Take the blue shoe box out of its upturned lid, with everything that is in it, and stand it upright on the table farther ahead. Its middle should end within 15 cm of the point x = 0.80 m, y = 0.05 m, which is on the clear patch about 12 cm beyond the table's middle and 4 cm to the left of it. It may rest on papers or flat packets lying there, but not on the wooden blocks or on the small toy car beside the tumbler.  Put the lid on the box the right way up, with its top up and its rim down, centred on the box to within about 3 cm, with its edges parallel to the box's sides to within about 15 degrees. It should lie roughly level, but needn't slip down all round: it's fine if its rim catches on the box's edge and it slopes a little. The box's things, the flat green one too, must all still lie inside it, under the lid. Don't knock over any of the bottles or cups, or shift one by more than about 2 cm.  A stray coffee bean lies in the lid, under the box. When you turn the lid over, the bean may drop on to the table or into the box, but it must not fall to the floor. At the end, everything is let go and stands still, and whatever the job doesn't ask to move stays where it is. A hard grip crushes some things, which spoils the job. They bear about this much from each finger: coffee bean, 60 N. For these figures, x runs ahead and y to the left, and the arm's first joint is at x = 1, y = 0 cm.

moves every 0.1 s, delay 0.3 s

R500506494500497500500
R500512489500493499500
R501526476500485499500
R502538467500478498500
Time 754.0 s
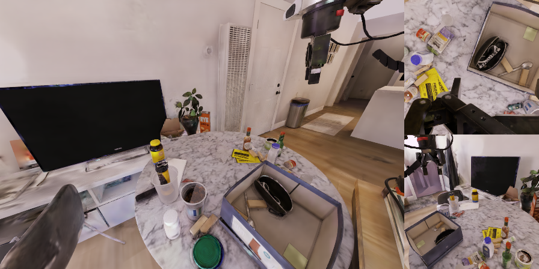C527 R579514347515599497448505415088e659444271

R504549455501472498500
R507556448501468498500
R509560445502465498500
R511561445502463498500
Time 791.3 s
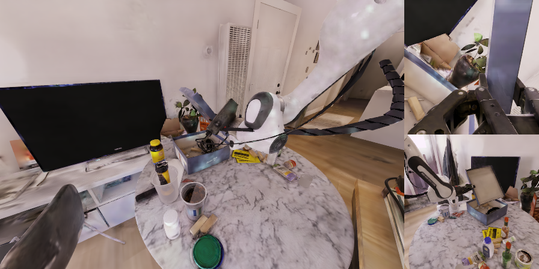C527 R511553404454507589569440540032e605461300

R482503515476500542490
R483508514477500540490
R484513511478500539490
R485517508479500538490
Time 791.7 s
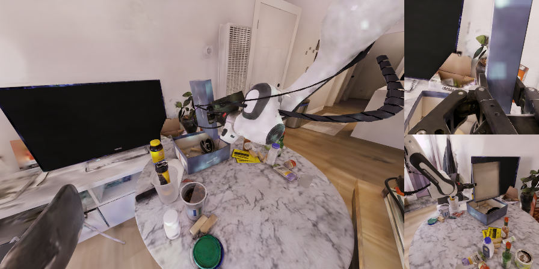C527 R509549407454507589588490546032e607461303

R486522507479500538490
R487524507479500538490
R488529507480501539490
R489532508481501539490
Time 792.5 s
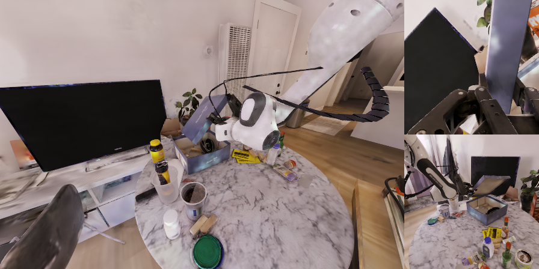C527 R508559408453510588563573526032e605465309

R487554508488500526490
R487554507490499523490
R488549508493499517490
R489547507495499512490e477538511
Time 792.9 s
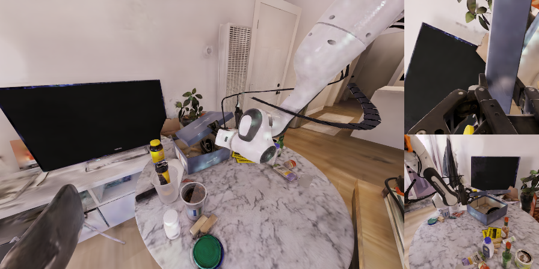C527 R508572408454510588536593509032e600471314

R493542505496498508490e480532507
R497538503497498505490
R500533501498497504490
R502530500498497504490
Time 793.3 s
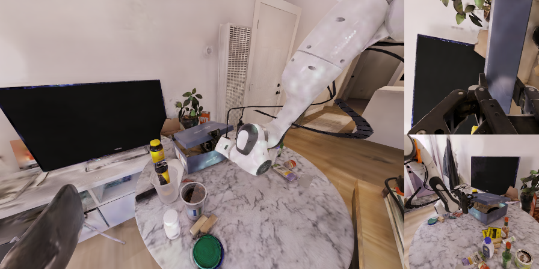C527 R508583409454508588519598501032e596479318

R501529499497498505490
R501530497496498506490
R500526497497498504490e488516498
R498522498498498502490e489514498
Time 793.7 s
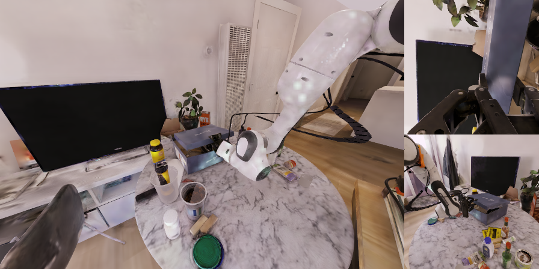C527 R509589409454507589510599497032e594483319

R497518498498497501490
R496515499
R496514499
R496514499
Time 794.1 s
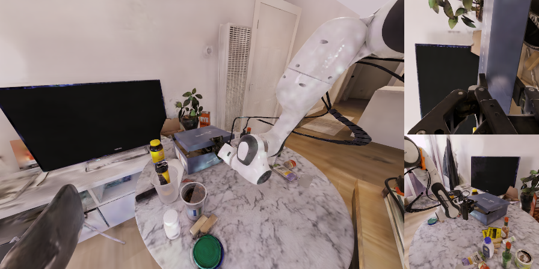C527 R510592409454507589505600495033e593485320

R496513500
R496510500
R496507501
R496504501
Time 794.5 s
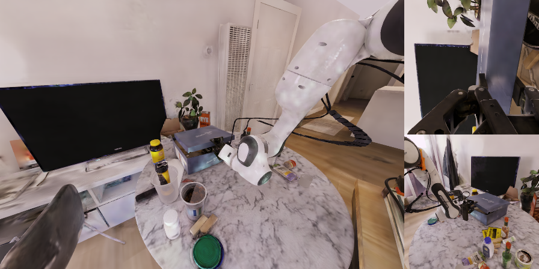C527 R510594408454507588505600495033e592486319

R497502501
hold
hold
hold
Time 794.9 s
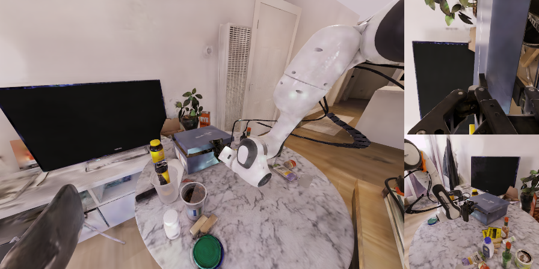C527 R510596408452507588505600494033e591487319

hold
hold
R501498500
R501498500
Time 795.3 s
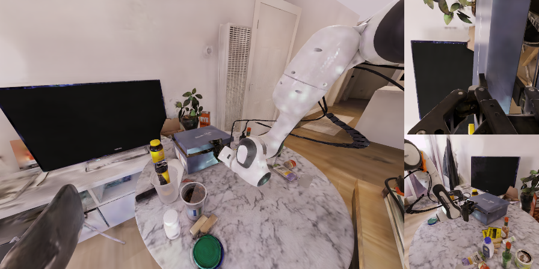C527 R509596408452508587505600494033e591487319

R501498500
R501498500
R501498500
R501498500
R501498500
R501498500
R501498500
R498492500501500497490
R495486500501499494490
R489475501501497490490
R484466501501495488490
R484465500502495488490
R485467500502495490490
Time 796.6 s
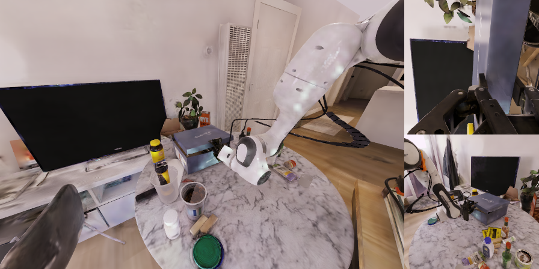C527 R508595409452509587508599494033e591486319

R491484499502497495490
R495499500501498499490e495502493
R498513500500499502490e489511496
R498521500500500504490
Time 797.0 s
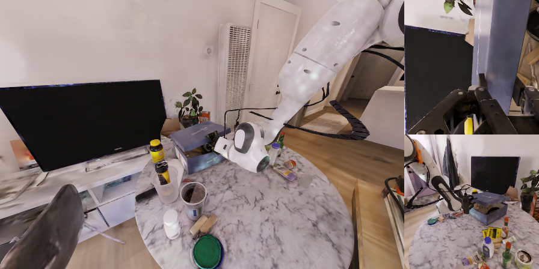C527 R504587409449515585520598495033e594481317

R501519499500500506490
R504515500500500507490
R504509501500501509490
R504506500499501511490
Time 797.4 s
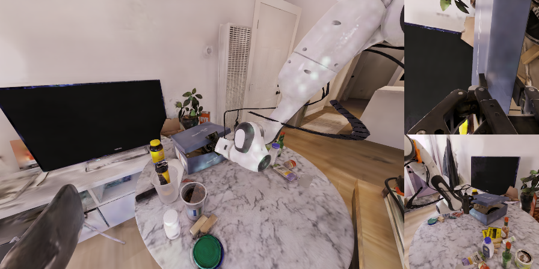C527 R505590408449518584523597493033e593481317

R504507499498502512490
R504508498498502513490e491509496
R503506498500502510490e492508495
R501502498501501508490
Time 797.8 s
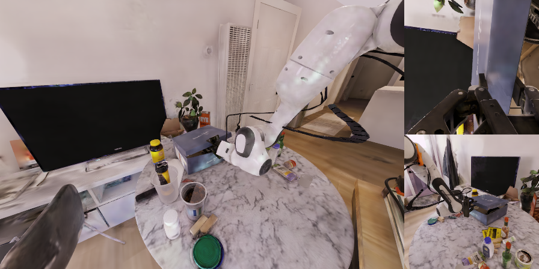C527 R506594408448518584519598490033e592483317

R500499499502501506490
R500498499502500505490
R500497499502500505490
R500497499502500505490
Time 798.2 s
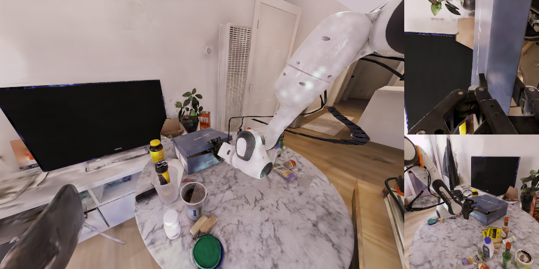C527 R507597408448518584513598487033e591484317

R499497500502500504490
R499497500502500503490
R499497500
R499498501
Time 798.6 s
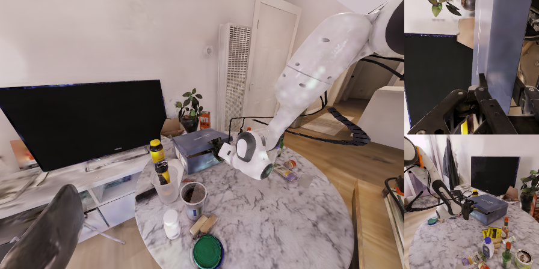C527 R508597407448516584511599488033e591485316

hold
hold
hold
hold
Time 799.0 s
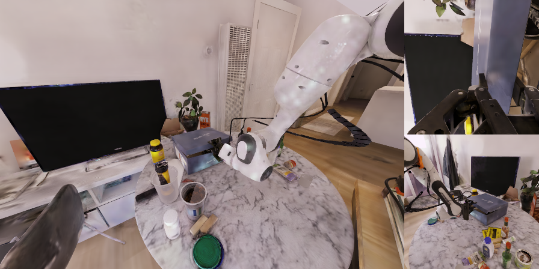C527 R507596407448514584508599489033e590485316

hold
R503498496500500500514
R506497491500500500511
R511497483500500500511
R515496475500500500506
R522490465
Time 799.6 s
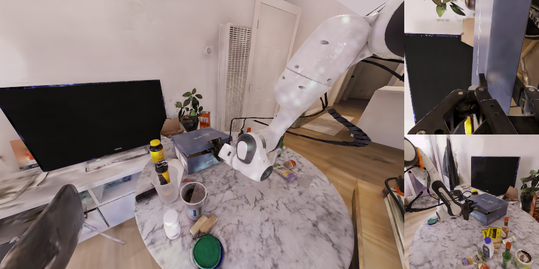C527 R508596407448513584508599489035e590485316

R527483458
R528480460
R527480465e515467478
R522484477498503500500e512475483
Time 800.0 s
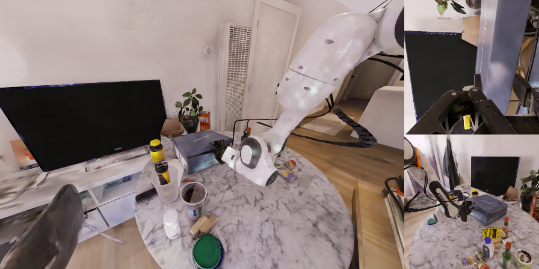C527 R510596401447512584508599491044e590483314

R517488487498504500500
R513492495499504500500
R510494499499504500500
R509496500499503499500
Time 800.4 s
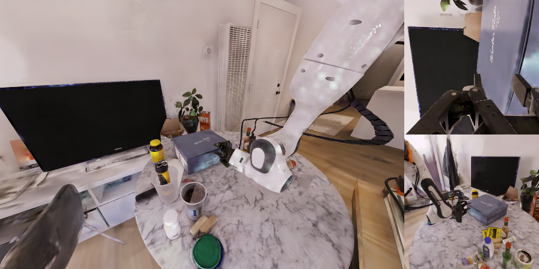C527 R514593392445513583508599490044e592477309

R508497500499503499500
R507497499
R504497498
R502498499
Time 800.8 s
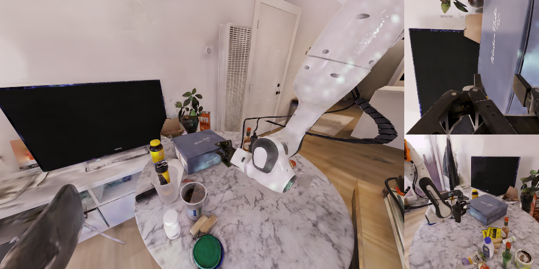C527 R516592392446513583508599490044e593475308

hold
hold
R499502501
R499503500
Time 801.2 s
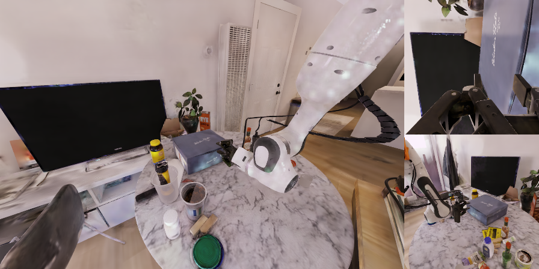C527 R517591391448513584507599489044e594474307

R499503500
R499502500
hold
hold
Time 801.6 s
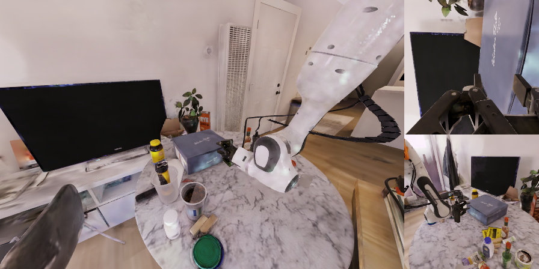C527 R518591391448513584508599489044e594474307

hold
hold
hold
hold
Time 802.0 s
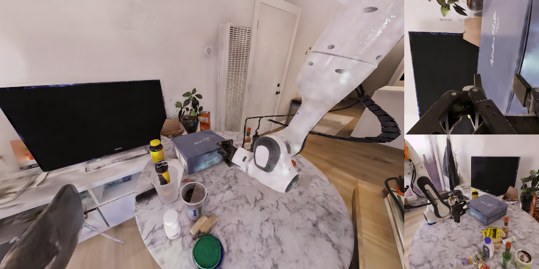C527 R518591391448514584509599489044e594474307

hold
hold
hold
hold
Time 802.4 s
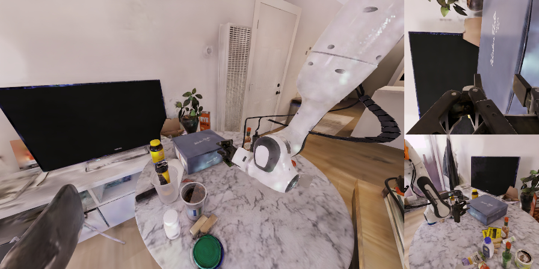C527 R518591391448514584509599489044e594474307

hold
hold
hold
hold
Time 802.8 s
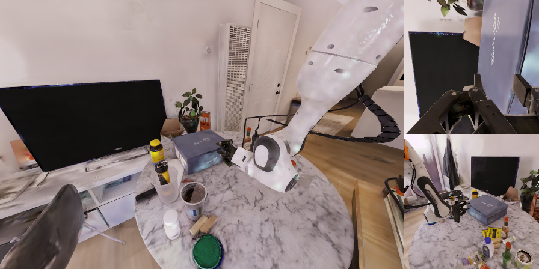C527 R517591391448514584509599489044e594474307

hold
hold
hold
hold
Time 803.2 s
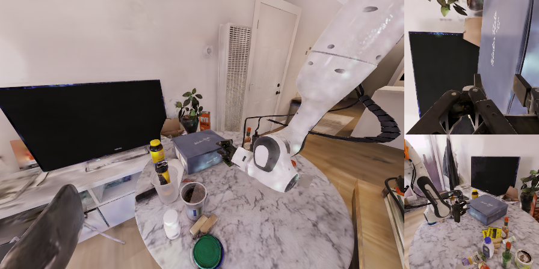C527 R517591391448514584509599489044e594474307

done
